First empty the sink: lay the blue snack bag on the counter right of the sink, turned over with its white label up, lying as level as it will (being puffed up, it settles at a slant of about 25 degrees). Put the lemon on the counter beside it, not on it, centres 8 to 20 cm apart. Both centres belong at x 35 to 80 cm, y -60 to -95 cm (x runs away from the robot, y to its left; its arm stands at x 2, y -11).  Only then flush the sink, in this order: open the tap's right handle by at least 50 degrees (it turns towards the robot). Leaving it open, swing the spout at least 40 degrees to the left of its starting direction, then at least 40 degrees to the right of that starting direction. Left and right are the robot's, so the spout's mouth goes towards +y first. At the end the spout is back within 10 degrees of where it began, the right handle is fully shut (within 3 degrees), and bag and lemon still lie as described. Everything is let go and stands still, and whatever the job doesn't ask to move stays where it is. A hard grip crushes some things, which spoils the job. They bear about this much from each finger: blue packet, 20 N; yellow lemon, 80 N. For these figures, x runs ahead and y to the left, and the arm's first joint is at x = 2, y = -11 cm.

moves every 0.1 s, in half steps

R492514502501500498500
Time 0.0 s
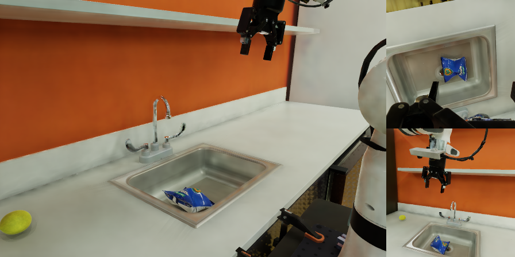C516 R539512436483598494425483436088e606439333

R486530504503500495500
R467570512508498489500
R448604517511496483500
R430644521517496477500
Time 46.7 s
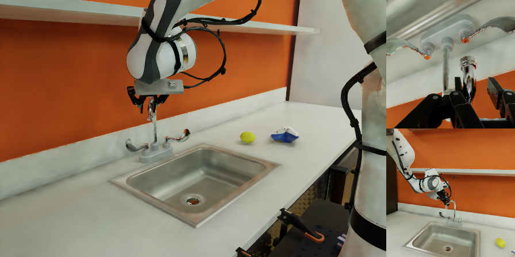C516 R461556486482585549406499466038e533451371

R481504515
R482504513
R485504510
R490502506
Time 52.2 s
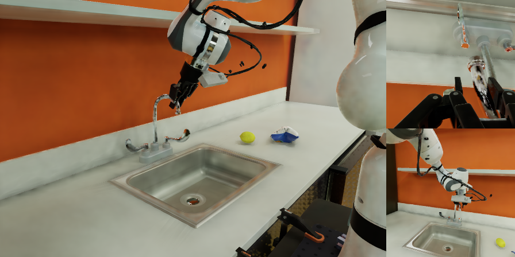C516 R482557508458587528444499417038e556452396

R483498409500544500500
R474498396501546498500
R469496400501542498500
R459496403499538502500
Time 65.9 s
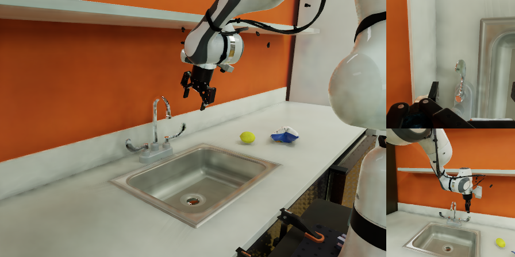C516 R499559519477591535571540442088e564454403

R508512481
R504512493
R501508503
R499504506
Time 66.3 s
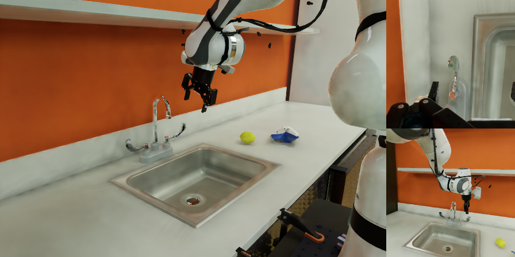C516 R500560517478592533571539442088e564453401

R498502508
R498502508
R498502508
R498502508
R495502509
R495500509
R494500508
R494502506
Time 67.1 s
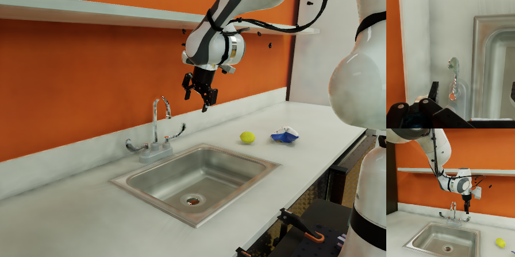C516 R500560517478592534571539442088e564453402

R495502504
R496502503
R496502503
hold
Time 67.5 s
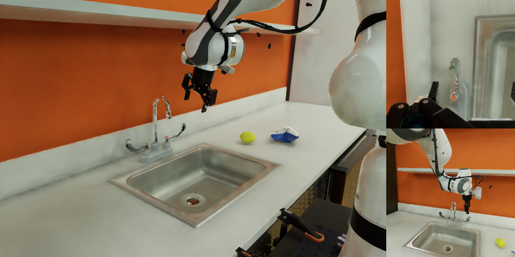C516 R500560518478591534571539442088e564454402

hold
hold
hold
hold
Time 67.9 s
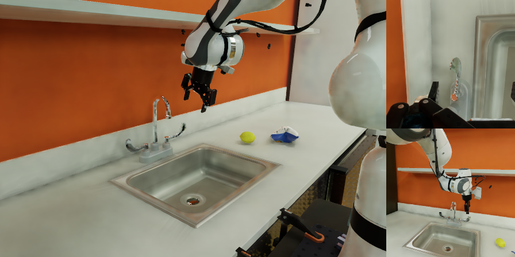C516 R500560518478591534571539442088e564454402

hold
hold
hold
hold
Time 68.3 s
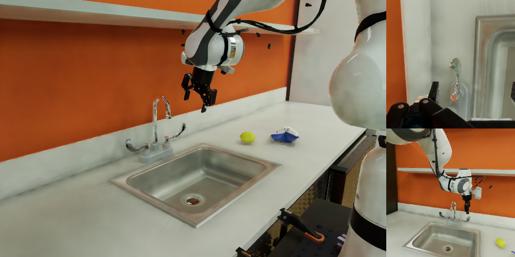C516 R500560518478591534571539442088e564454402

hold
hold
hold
hold
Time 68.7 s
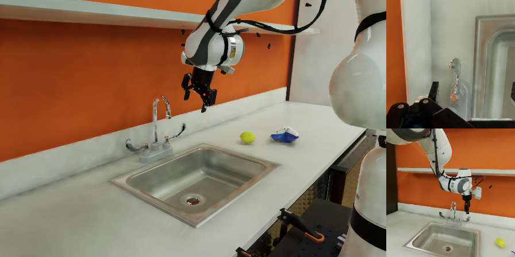C516 R500560518478591534571539442088e564454402

done
